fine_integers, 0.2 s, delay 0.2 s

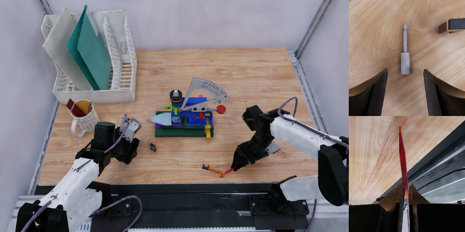R 123 -168 59, -20 22 -95, -89 -46 7, 6. L 205 223 37, 56 -42 -72, -60 -80 1, 46. Camera -200 51 920, 53 0 -85, -1 -100 -1
12257,-16791,5878,-25718,15821,4389,582,20502,22317,3748,25665,-8498,10433,4597

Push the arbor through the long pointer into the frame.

12258,-16804,5870,-25727,15834,4390,0,21463,21743,2578,25541,-8471,10829,4534
